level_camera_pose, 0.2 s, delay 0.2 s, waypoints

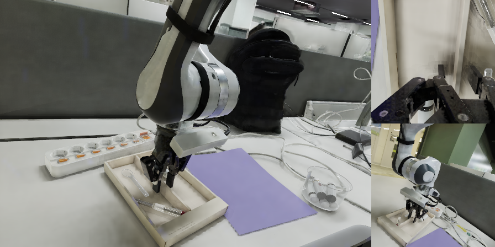R 7 360 479, 0 100 0, -76 0 -65, 37. Camera 382, 6 37 93, 98 -17 0
R502590370500600500424500435037

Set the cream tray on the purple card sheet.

R502589369500600499424500436037
